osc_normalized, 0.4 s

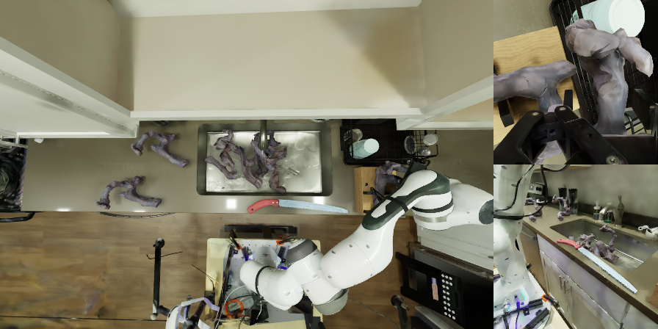R 512 -518 242, 38 5 -92, 91 -21 36, 61. Camera 420 54 1150, 9 6 -99, 5 -100 -6

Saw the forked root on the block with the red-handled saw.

[0.000, -0.001, 0.002, 0.002, 0.002, 0.001, -0.59]
